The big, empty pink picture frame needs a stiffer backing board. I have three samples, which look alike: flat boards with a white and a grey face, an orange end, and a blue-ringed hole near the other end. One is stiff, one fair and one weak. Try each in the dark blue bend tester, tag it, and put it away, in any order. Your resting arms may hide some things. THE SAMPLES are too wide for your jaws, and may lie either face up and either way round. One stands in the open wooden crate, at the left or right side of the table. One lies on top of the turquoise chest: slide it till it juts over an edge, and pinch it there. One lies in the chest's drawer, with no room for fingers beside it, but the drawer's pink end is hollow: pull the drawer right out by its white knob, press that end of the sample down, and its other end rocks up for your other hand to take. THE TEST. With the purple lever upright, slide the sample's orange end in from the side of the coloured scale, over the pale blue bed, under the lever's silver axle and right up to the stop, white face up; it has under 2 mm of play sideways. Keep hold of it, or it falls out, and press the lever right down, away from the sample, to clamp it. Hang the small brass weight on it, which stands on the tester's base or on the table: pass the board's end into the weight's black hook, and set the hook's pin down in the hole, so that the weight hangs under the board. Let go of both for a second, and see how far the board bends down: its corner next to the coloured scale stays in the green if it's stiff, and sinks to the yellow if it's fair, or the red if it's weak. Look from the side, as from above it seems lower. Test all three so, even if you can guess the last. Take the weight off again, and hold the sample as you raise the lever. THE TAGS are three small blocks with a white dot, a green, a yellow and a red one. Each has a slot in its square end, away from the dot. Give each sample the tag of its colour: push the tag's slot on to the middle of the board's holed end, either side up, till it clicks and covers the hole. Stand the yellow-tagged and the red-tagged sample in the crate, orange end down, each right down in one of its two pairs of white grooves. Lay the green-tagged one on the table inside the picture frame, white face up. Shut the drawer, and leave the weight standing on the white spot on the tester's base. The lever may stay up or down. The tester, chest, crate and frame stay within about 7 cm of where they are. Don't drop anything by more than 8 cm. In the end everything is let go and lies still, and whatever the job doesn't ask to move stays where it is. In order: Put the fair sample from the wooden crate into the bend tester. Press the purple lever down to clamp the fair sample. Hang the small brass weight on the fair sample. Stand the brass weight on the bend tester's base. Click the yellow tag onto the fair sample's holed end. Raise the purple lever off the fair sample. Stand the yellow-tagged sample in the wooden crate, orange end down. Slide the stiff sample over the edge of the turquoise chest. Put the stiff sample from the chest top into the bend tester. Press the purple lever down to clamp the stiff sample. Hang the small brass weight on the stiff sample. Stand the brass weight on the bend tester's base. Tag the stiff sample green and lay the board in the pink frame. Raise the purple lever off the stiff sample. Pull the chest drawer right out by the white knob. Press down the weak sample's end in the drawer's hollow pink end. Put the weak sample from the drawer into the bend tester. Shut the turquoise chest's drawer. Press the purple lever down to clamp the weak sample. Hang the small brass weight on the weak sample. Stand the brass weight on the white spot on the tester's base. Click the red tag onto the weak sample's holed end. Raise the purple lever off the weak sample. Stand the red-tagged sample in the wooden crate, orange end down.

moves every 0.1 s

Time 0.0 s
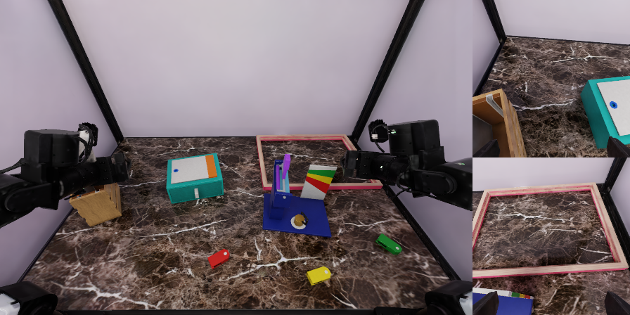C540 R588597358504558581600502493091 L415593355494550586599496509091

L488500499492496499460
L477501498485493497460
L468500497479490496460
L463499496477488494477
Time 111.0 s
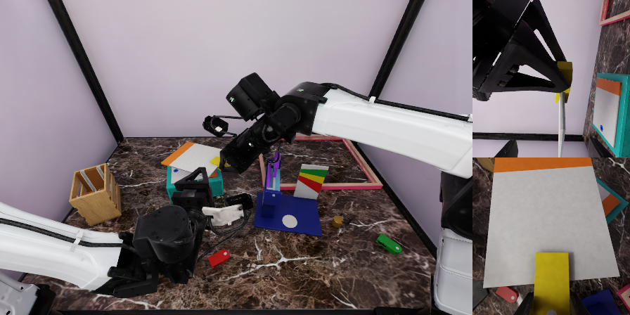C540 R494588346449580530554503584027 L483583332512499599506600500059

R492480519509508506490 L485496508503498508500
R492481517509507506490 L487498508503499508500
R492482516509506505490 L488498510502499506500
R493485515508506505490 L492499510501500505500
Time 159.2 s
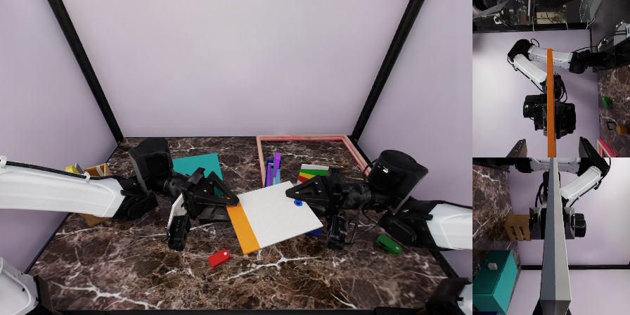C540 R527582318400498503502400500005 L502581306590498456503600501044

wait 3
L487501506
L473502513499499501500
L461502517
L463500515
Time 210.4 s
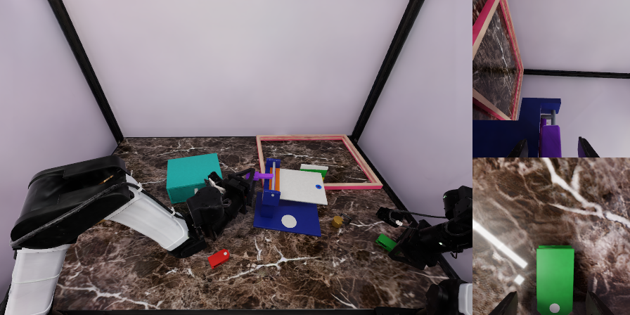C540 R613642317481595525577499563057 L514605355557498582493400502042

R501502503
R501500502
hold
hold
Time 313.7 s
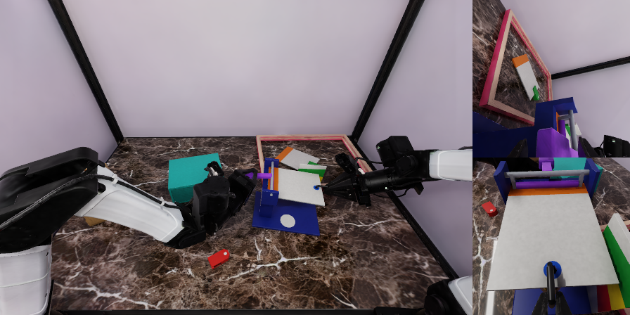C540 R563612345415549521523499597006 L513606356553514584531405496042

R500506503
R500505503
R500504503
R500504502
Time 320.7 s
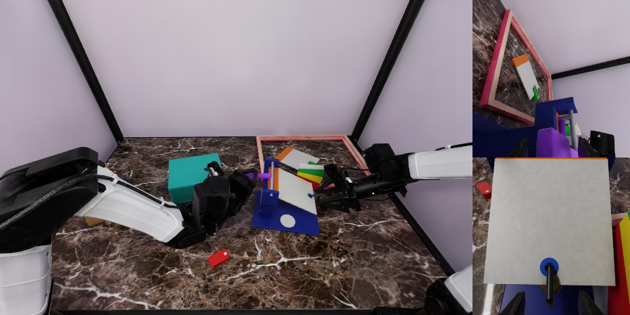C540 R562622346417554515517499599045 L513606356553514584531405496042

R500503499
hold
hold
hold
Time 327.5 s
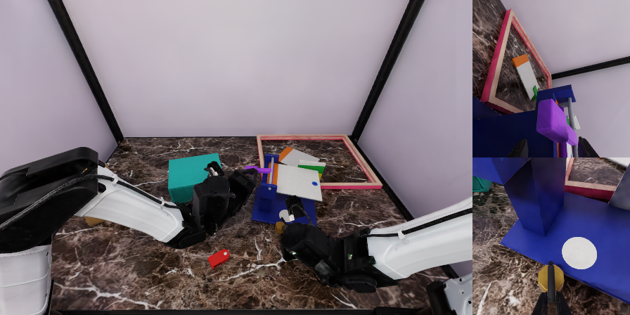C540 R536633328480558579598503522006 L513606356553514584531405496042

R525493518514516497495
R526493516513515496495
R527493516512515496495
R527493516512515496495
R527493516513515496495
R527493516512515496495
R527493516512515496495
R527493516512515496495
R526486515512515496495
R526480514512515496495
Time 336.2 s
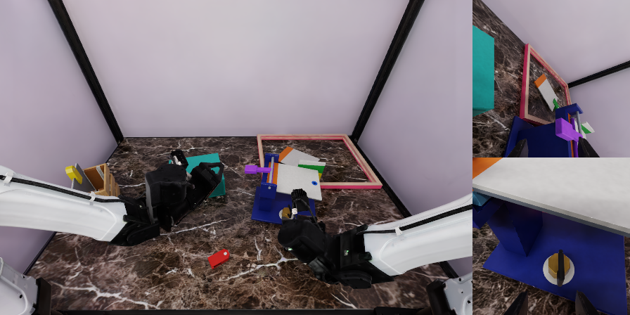C540 R540628332492550586599499511040 L487598354546521586553415493042

R504492478499492495500 L463488511505501521500
R504496481498489494518 L461486512505501521500
R502500483498486492518 L460486512505501522500
R500503486497484492513 L462488511504501522500
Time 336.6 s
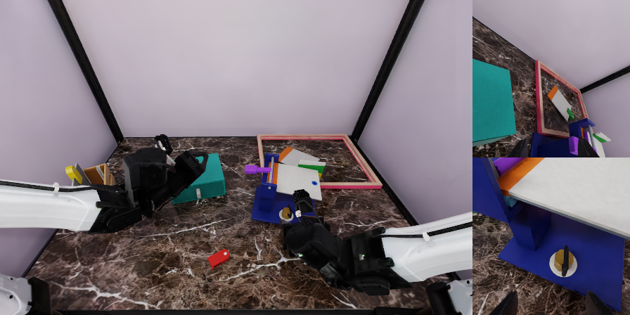C540 R539624328485551585598497519057 L475591359540523589565425490042

R496503486497480491500 L474493507503502517500
R493502485496477490500 L487498502501503512500
R491502484496473490500 L497502499501503508500
R489502484496472489500 L499501499501502505500
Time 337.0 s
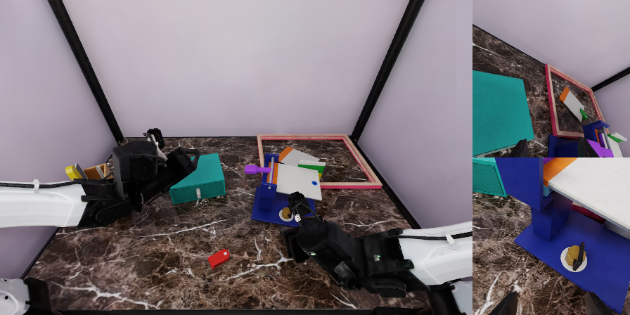C540 R537623325472555579592492538058 L470591360538527588573432489042

R487502484496471489500 L499497500501501503500
R483501484496470489500 L499497500
R481501484496470490500 L499496500
R480500484496469490500 L499494501
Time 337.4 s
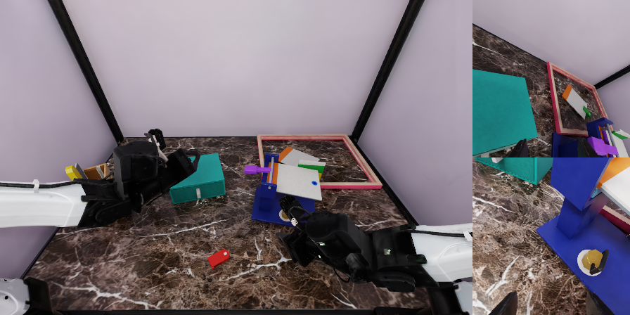C540 R534623322459561568579486560058 L470592360538528588575434489042

R477501485496469491500 L499493501
R474499485496469491500 L499493502
R471498486496469492500 L500495502
R471500486496468492500 L500496501
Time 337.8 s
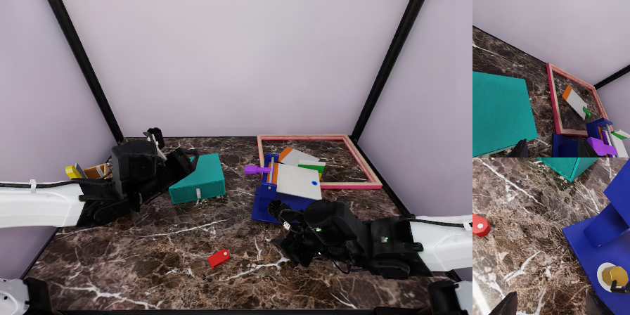C540 R528623319449568553559483579058 L470591360538528588575435488042

R472504486495468491500 L501496501
R472505486495468491500 L501497501
R470504486495468492500 L501498501
R469504486495468492500
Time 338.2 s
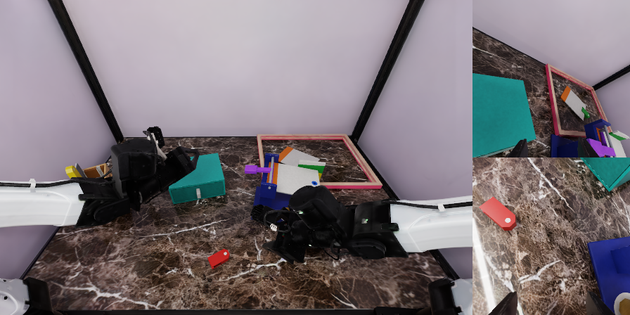C540 R520625318444574536535482592058 L470590360539527588574434488042

R469506486495468493500
R470506486495468493500
R470507487495468493500
R470507487494469493500
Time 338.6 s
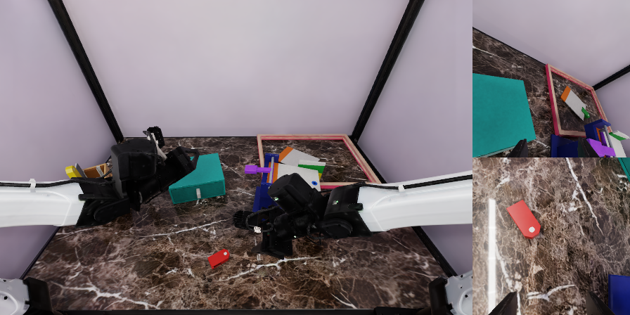C540 R511627317443580518508484598058 L470590360539527588574434488042

R469508488494469493500
R470509487494469492500
R471510486493469492500
R474509485493470492500
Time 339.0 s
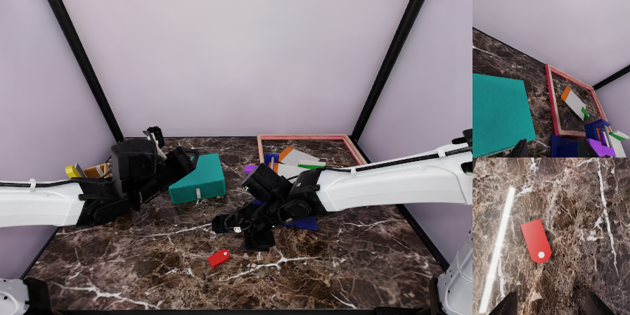C540 R500629318446584501482487598058 L470590360539527588574434488042

R484508484493476494500
R489508483493479494500
R492509482493481494500
R489508484494482495500
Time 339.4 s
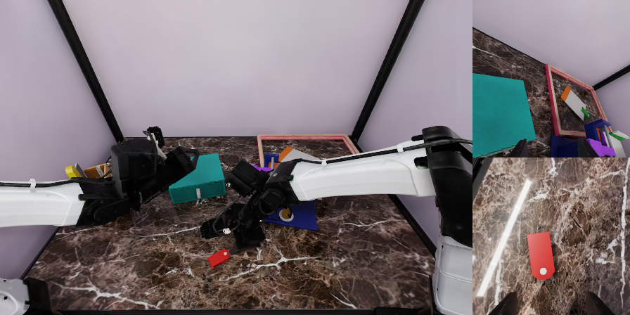C540 R495631317452587490465491593058 L470590360539527588574434488042

R492506484494486497500
R497507484494489497500
R499507485494492498500
R497508487495493499500
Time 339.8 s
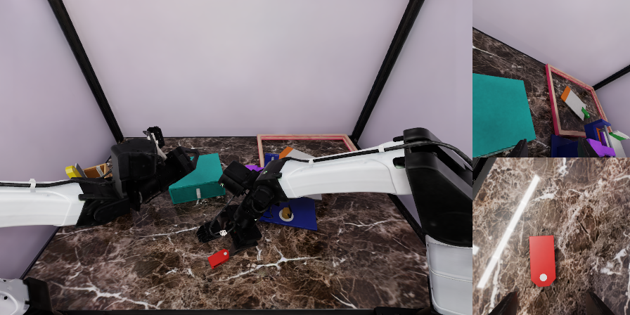C540 R494633317456588485458494590058 L470590360539527588574434488042

R496509488495494499500
R495509489495494500500
R495506489495495500500
R495503489495496501500
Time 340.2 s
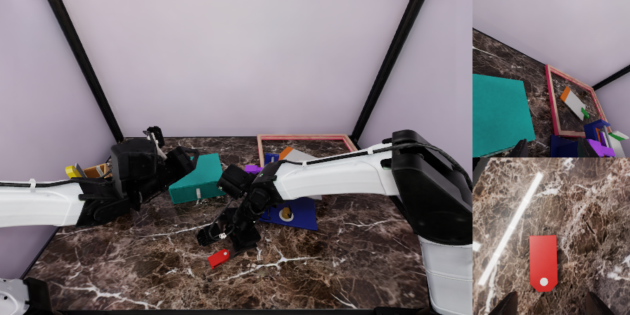C540 R494636317458589484456495589058 L470590360539527588574434488042

R496500489495496501500
R496498489495497501500
R496498490496497501500
R496499489495497501500
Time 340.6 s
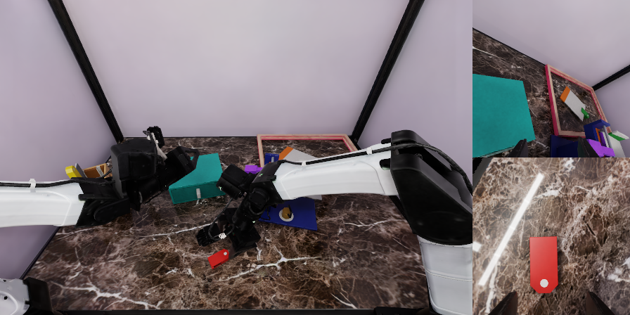C540 R493636316457589483455496589058 L470590360539527588574434488042

R497500490496497501500
R498501491497497500500
R499500494
R500500497
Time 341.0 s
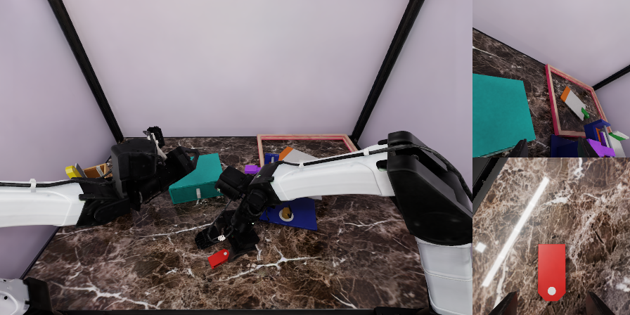C540 R493636314457588479453499588058 L470590360539527588574434488042

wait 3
R501507500
R501512499
R502516498
R502517498
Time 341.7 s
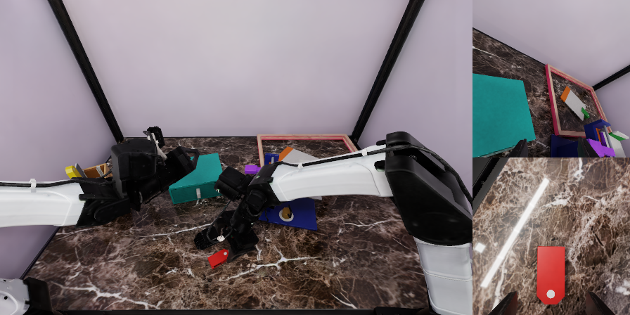C540 R492637314457588479452498588058 L470590360539527588574434488042

R503518497
R503518497
R502518497
R503516497499500499500
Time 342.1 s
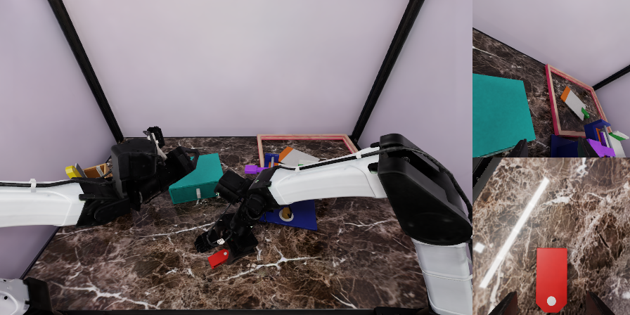C540 R492640314457588479452498588058 L470590360539527588574434488042

R502514498
R501512499
R500510499
R498508500
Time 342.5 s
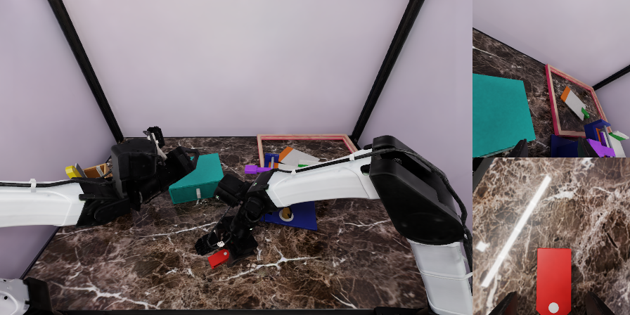C540 R492642313458588478452500588058 L470590360539527588574434488042

R498505500
R497503501
R497501501
R497501501
R497501501
R497501501
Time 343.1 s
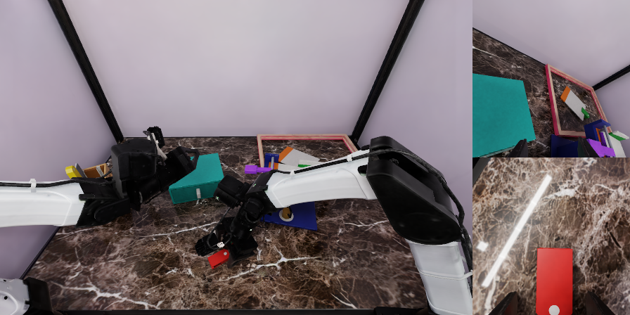C540 R492643313458588477452500588058 L470590360539527588574434488042

R497501501
R499501500
hold
hold
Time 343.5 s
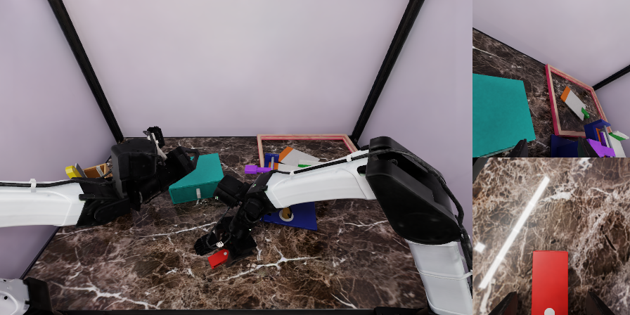C540 R491643314457588478452498588058 L470590360539527588574434488042

R501501499
R502502499
R502502499
R502502499
R502502499
R502502499
R502502499
R502502499
R502501499
R501501499
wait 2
R501501500500500500460 L513506496499502492500
R501500500500500500460 L527511492497504485500
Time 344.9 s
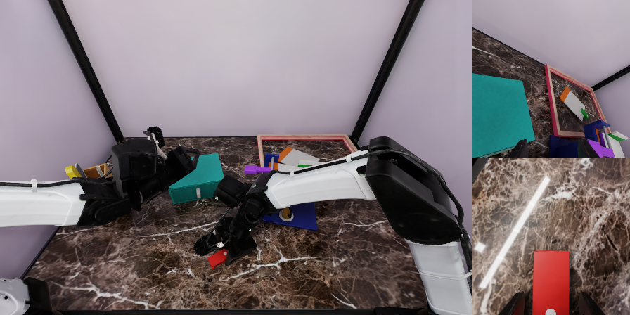C540 R491643313457588478452499588037 L471591361539526588573432488042

R504486500501501501460 L532514490496505481500
R506470500501502501473 L531514488495505481500
R509456500501502501473 L525508490496503480500
R508453501502502502474 L518501493498502483500
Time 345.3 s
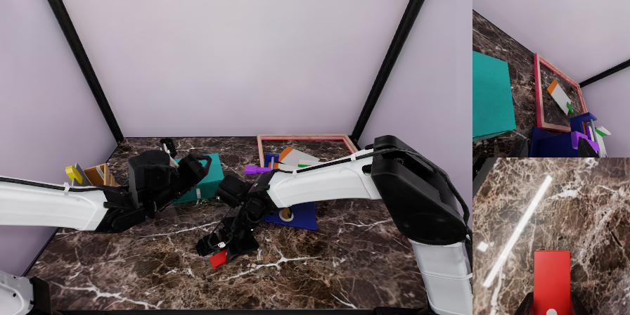C540 R493641312459588477452500588027 L480596359546524586561421489042

R517450500502503502490 L517502493498502483500
R526454499502505502490 L518505492497502483500
R537458497501506500490 L521507490496503482500
R532467498501505499490 L517506491497503486500
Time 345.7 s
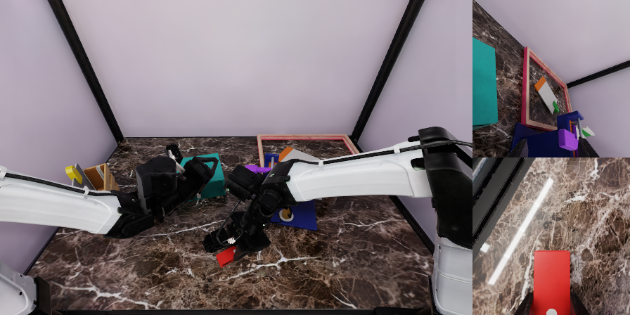C540 R499630309457588478453500588027 L485598358550519585549413491042

R531466503501506500490 L517503492497502485500
R533467504501507501490 L518500494498502483500
R542466502501508500490 L522500494498502480500
R532469503501507501490 L518499495498501485500
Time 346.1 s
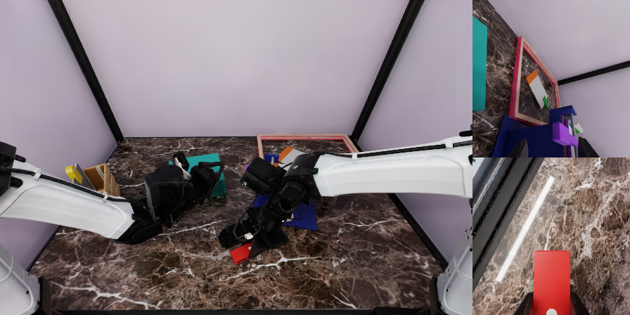C540 R509623308457588479457500590027 L490601357553516583537407494042

R531467504502507501490 L518495495499501483500
R534471505501507501490 L520490495499501481500
R544472504500509499490 L523491495499501479500
R535475505501507500490 L518494496499501484500
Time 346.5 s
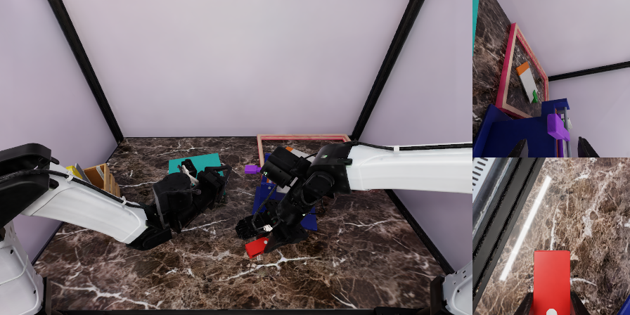C540 R518616308455587482463499593027 L496603355557511582524403496042

R534473504501507501490 L517494496499501483500
R536476504500507500490 L517493496499500482500
R546477504500508499490 L521495495498501479500
R536479504500507500490 L517496495498501484500
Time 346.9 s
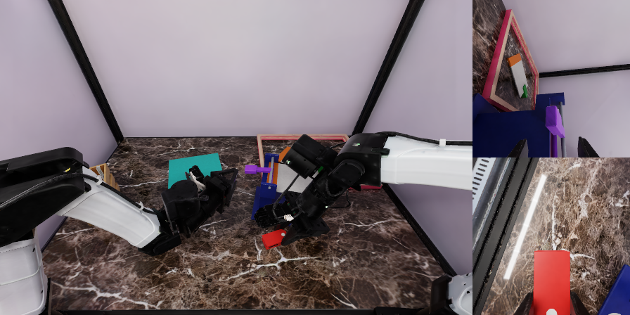C540 R527610310453587486470499595027 L501605354559506581511401499042

R536478503501506501490 L516494497498501484500
R538480503500505501490 L516491499499500484500
R546480505500507500490 L520493499499500482500
R536482503500505500490 L515497498499500487500
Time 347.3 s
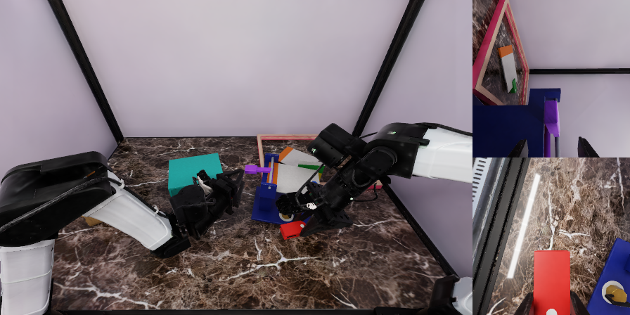C540 R538605312452587490479499598027 L506606354560500580498400501042

R536482503501504501490 L511497502499500492500
R537483504500504501490 L507493508499500495500
R544482509501506501490 L508490513500500496500
R546480511502507502490 L509496514
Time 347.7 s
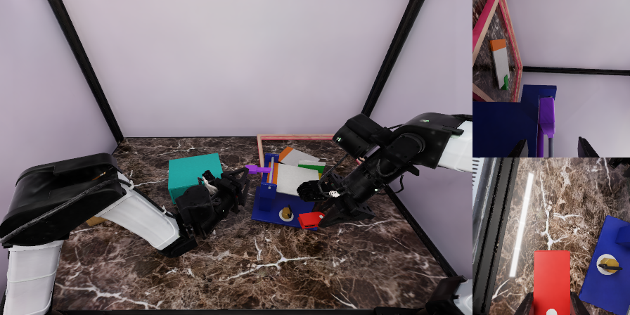C540 R548601316451587494487499599027 L509604355560496580492400501042

R545480511502506502490 L508502516
R538482510502505502490 L508506513
R537485513502505502490 L510505511498501503500
R536486516503506502490 L510505511498502503500
